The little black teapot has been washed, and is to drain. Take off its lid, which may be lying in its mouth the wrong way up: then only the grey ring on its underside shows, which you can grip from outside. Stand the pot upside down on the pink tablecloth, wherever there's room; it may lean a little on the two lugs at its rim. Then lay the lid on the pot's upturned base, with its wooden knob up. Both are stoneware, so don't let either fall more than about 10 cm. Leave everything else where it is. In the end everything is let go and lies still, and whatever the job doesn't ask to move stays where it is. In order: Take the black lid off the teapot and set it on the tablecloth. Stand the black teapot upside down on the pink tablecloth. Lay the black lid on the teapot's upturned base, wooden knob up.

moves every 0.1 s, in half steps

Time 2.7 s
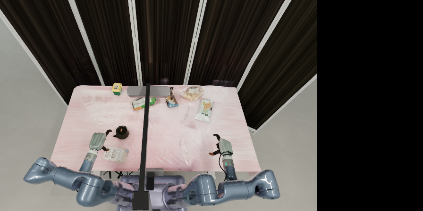C556 R592768361432558545528463589106e614690284 L428764367541583537515454587102e380695306

L498506510498510505460
L495510518497520512460
L492512526497528519460
L491514528496530521466
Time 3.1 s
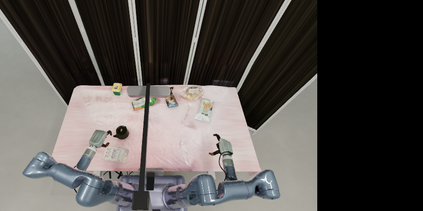C556 R592768361432558545528463589106e614690284 L427766371539587529531458585036e382689310

L489516529496530521483
L491514528496532521500
L489516529496532521500
L489514529496532521500
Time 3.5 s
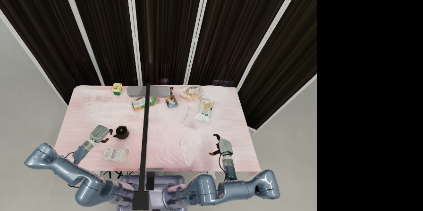C556 R592768361432558545528463589106e614690284 L426769376534592520551465578026e385683317

L489516529496532521500
L490516531498532521500
L490516531498530521500
L493518527496530521500
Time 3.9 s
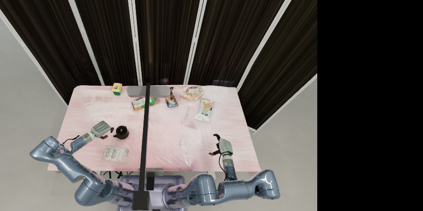C556 R592768361432558545528463589106e614690284 L424772382522597510574477564026e390681324

L493516529496532521500
L493516529496532521500
L497510519499520513500
L498510514500518511500
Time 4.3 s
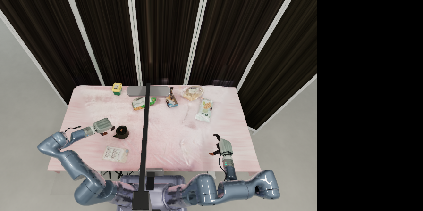C556 R592768361432558545528463589106e614690284 L423774387513599505585486551026e395682330

L495512513496520511500
L497510519499520512500
L500506511499512507500
L501506506498510505500
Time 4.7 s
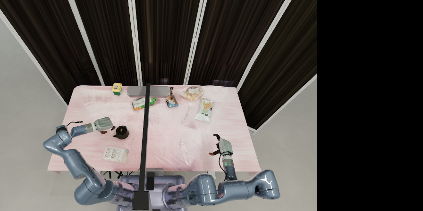C556 R592768361432558545528463589106e614690284 L422776390506600502591493541026e398686333

L499506507499512507500
L500508511499512507500
L498508510499512507500
L498508510499514507500
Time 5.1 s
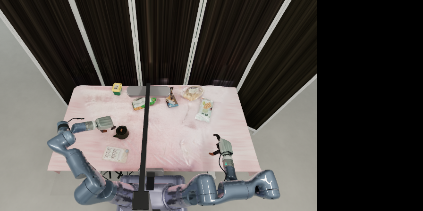C556 R592768361432558545528463589106e614690284 L422778392502600500594498533026e400689335

L501506506498510505500
L503504501
hold
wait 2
L527504506
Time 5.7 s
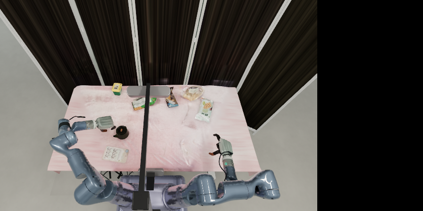C556 R592768361432558545528463589106e614690284 L423779393500600500595500530026e402691336

L553506516
L567504522
L569506526
L555506519
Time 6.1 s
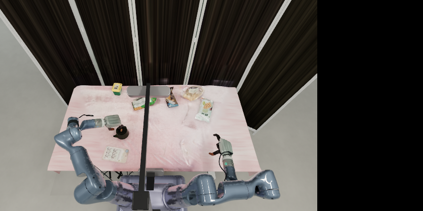C556 R592768361432558545528463589106e614690284 L435780397500600500595501530026e407689339

L540522511
L526536508
L520538506
L513530505
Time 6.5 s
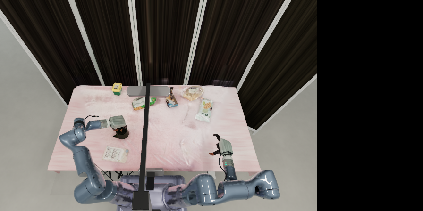C556 R592768361432558545528463589106e614690284 L440786398499600500596501530026e410693341

L508524503
L503522501
L501518502
L501516502
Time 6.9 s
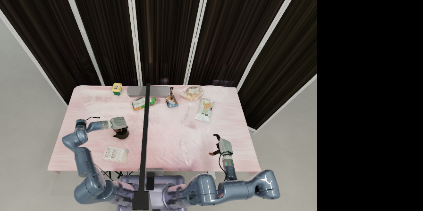C556 R592768361432558545528463589106e614690284 L441790399499600500595501530026e411698341

L500514500
L499514498
L500514500
L500514500
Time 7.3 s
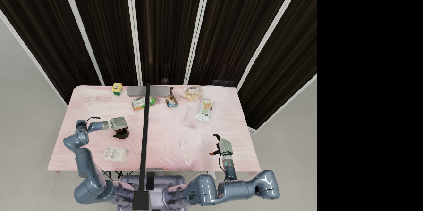C556 R592768361432558545528463589106e614690284 L441791399501600501595499530026e411701340

L498514496
L497512493
L497512493
L497512493
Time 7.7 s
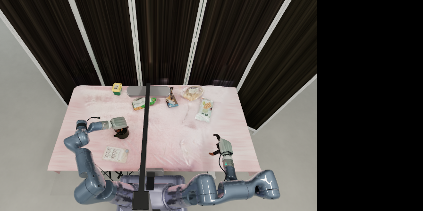C556 R592768361432558545528463589106e614690284 L441791400501600501595499530026e411701340

L497512493
L497512493
L497512493
L497512493
L497512493
L497512493
L497512493
L497512493
L497512493
L497510493499498503476
L497508493499498503476
L500502496498498501495
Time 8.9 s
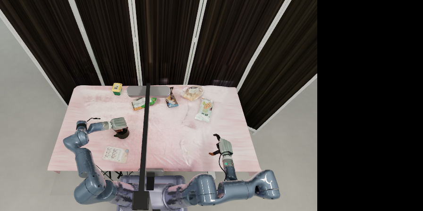C556 R592768361432558545528463589106e614690284 L441792399500600501595500531009e411700340

L499502498498500501495
L499502498498500501495
hold
hold
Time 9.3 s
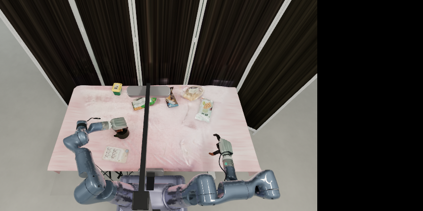C556 R592768361432558545528463589106e614690284 L441792399500600500595500531009e411700340

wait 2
L499496503
L498488505
L499476507
L500466511
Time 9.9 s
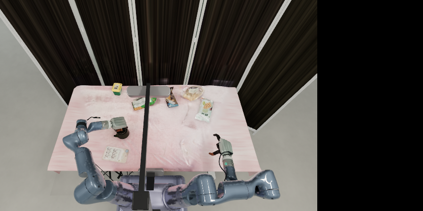C556 R592768361432558545528463589106e614690284 L441790399499600499595501531009e411696341

L507444501
L513426490501496497495
L539444485501486497495
L557474481502480499495
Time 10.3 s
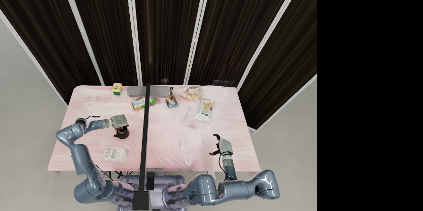C556 R592768361432558545528463589106e614690284 L445781396498600501593501535009e410682341

L567490470498480496495
L566492472498478496495
L568494471498478496495
L569496469497478497495
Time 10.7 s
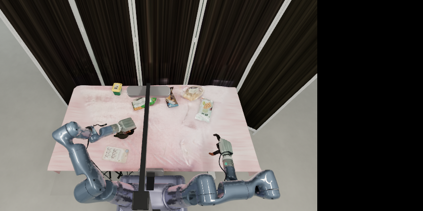C556 R592768361432558545528463589106e614690284 L457780391498600502589501546009e409676340

L567502470496478495495
L569506469496478495495
L571508468498478495495
L559528475498482495495
